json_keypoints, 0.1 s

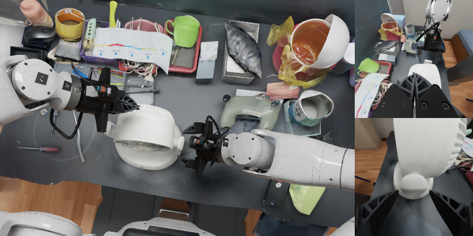R 252 0 103, 4 68 -73, 100 -6 0, 69. L 310 139 279, 9 -69 -71, -99 -13 0, 0. Camera 159 9 1038, 18 3 -98, 15 -99 0
{"right": {"points": [247.3, -81.7, 190.8, 207.3, 2.5, 103.1, 296.5, -2.7, 102.9]}, "left": {"points": [299.0, 222.6, 364.2, 300.3, 137.9, 278.6, 320.1, 140.5, 278.7]}}

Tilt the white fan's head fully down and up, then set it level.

{"right": {"points": [246.7, -89.7, 199.5, 206.1, -5.4, 111.8, 296.0, -10.5, 111.6]}, "left": {"points": [299.3, 226.9, 372.7, 300.9, 141.9, 287.5, 320.8, 144.6, 287.5]}}
